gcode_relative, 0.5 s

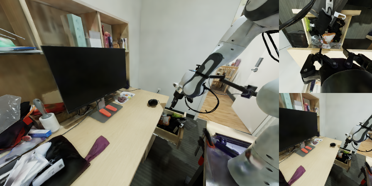R 399 -336 65, 26 -4 -96, -11 99 -7, 88. Camera 268 378 520, 49 -74 -45, -82 -57 4

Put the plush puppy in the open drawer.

G91 G1 X0.8 Y0.6 Z-2.1 A0.0 B0.0 C0.0 S87.2
